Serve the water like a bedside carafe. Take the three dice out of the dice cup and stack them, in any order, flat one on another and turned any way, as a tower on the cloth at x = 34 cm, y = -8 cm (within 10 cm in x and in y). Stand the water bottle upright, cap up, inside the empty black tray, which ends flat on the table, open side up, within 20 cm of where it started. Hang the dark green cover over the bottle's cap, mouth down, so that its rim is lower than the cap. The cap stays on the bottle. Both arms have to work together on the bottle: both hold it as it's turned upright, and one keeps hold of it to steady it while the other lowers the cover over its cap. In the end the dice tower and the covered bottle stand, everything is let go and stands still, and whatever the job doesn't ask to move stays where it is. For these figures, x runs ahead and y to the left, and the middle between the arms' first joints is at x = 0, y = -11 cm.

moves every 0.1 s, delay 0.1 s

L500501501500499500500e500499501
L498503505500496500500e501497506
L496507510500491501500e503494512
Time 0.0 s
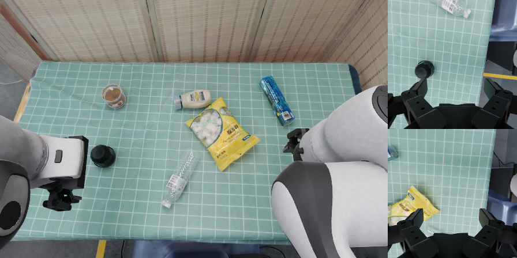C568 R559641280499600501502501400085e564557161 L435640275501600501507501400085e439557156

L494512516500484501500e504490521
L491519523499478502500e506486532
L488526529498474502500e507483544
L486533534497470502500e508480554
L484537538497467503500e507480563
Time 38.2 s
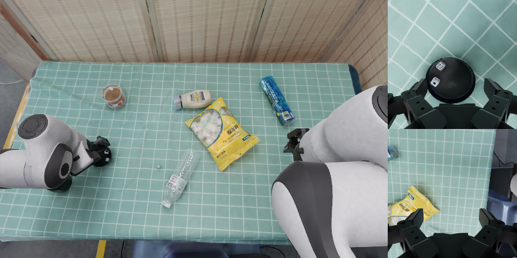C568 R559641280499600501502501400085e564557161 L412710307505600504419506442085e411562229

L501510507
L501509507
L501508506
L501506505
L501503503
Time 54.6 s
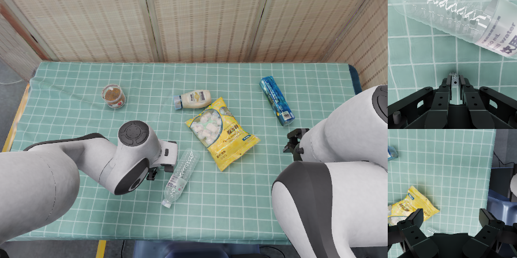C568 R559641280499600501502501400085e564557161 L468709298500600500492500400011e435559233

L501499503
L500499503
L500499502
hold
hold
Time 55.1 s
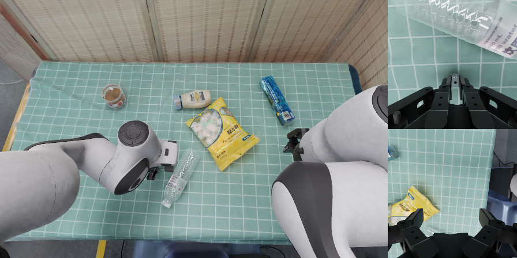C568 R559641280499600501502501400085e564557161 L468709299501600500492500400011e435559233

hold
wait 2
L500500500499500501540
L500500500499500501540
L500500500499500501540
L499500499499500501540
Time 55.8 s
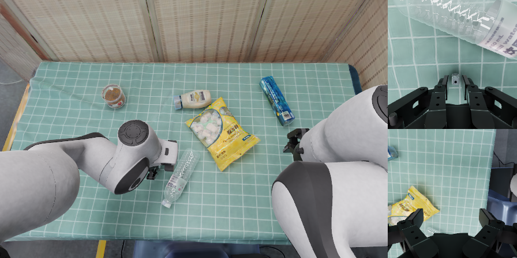C568 R559641280499600501502501400085e564557161 L468709299501600500492500400027e435559233

L499496499499500500540
L500491499500500500540
L496480500500500500528
L492468501500500500516
L481466503499494500500
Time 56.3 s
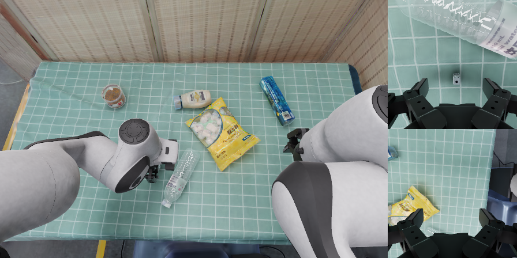C568 R559641280499600501502501400085e564557161 L469708300501600500492500400083e435559232

L469468504500489500500
L461476504500483501500
L459484502499479500500
L460490501499476500500
L462493501499473499500
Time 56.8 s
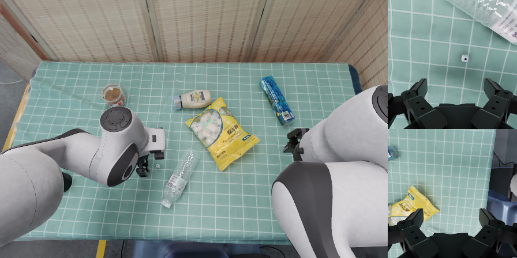C568 R559641280499600501502501400085e564557161 L459702304501600499510499401085e434556227

L463494502499472499500
L464493504499472499500
L465493505499471499500
L466493506499471498500
L467494506499471498500
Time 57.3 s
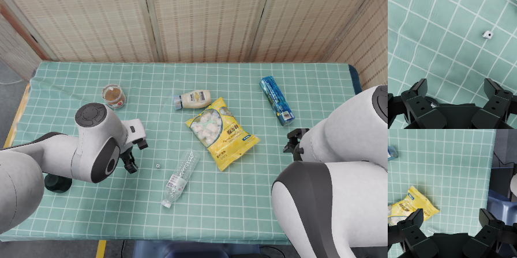C568 R559641280499600501502501400085e564557161 L445702306501600498543498410085e431557227

L467495506499471497500
L468496507498471497500
L469497507498471497500
L469499508499472497500
L470500509499472496500
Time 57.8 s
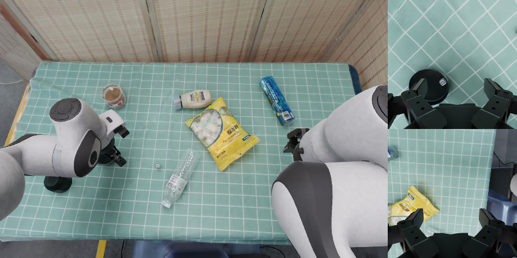C568 R559641280499600501502501400085e564557161 L431701308501600498572497431085e428557227

L471503509499471496500
L471505509499471495500
L477512508499475496500
L483516506499480496500
L489518505499484496500
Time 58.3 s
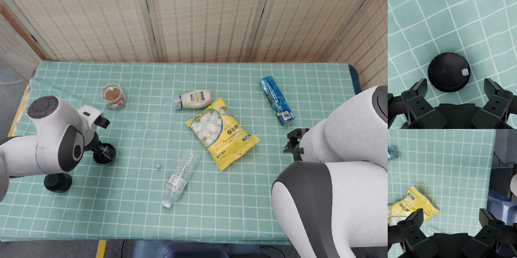C568 R559641280499600501502501400085e564557161 L418703310503600497591496459085e424559229

L496517504500490496500
L500515504502494497500
L502512504502496497500
L502510503502497498500
L502506504502498498500
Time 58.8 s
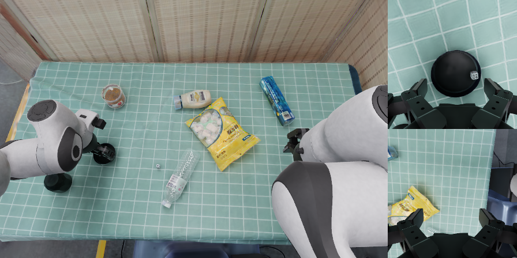C568 R559641280499600501502501400085e564557161 L416710310505600496594493468085e421562234

L501506504503499499500
L501506504503499499500
L501506503
L501504503
L501502503
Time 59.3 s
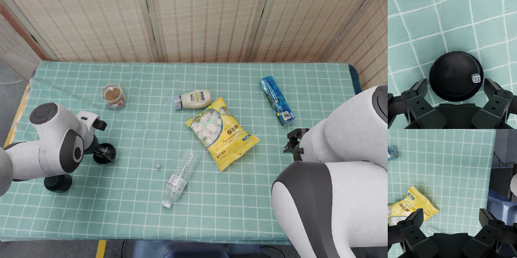C568 R559641280499600501502501400085e564557161 L416712310506600496595493469085e420564236

L501499503
L501498504
L501498504
L501498503
hold
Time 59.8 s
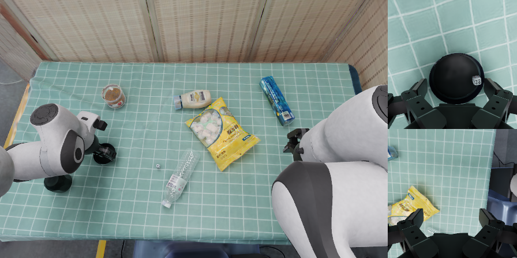C568 R559641280499600501502501400085e564557161 L416713311506600497595493469085e419564236

hold
hold
L501499498
L501499498
L501499498
L501499498
L501499498
L501499498
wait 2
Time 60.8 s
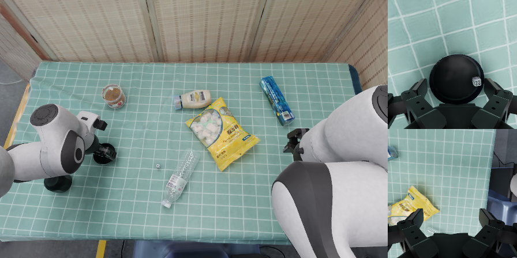C568 R559641280499600501502501400085e564557161 L417713311507600498595493469085e419564236

hold
hold
L500499500500500500460
L499500500500500500460
L499499500500501500460
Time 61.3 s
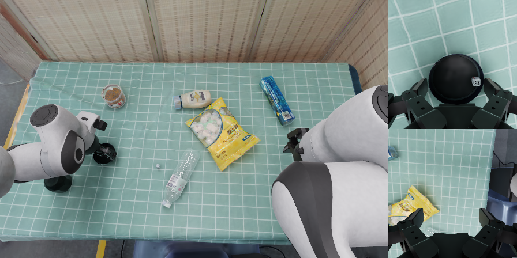C568 R559641280499600501502501400085e564557161 L417713311507600498595493470077e419564236

L500501499499501500472
L500501498499501500487
L500500498
L500493499
L500486499
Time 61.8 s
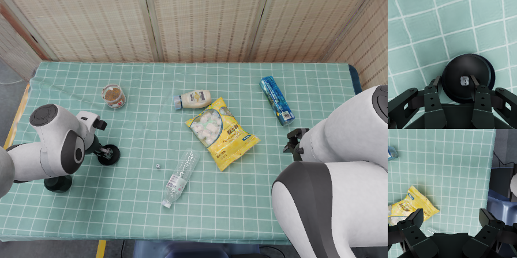C568 R559641280499600501502501400085e564557161 L417713311507600498595493470041e420564236

L500480499
L500475499
L505478498
L510484497500501502500
L514492496
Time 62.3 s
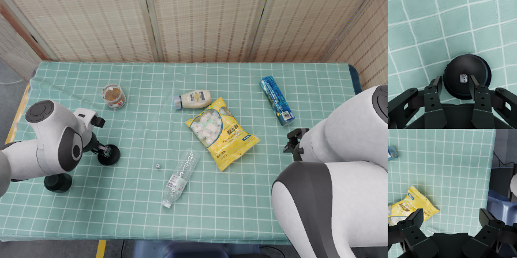C568 R559641280499600501502501400085e564557161 L417708312506600499595494470041e421562234

L516497494500501503500
L513502495500500503500
L507504497501499504500
L501505498501499505500
L497507499501500505500
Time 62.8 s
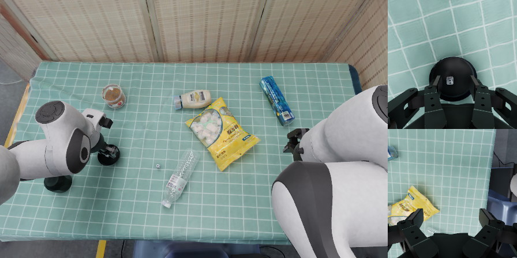C568 R559641280499600501502501400085e564557161 L423708311505600499595495469041e424561233

L496508500501500505500
L496510501501500504500
L496509501501500504500
L497509502501500503500
L497508502
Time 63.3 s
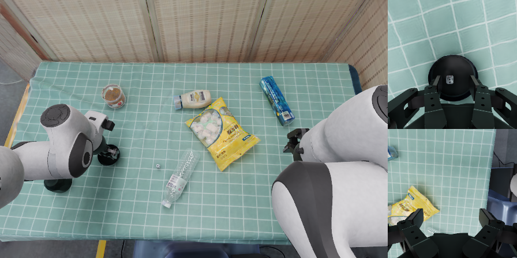C568 R559641280499600501502501400085e564557161 L422709310502600500595498469041e425561234

L498507503
L497507503
L497506503
L498506503
L499505503
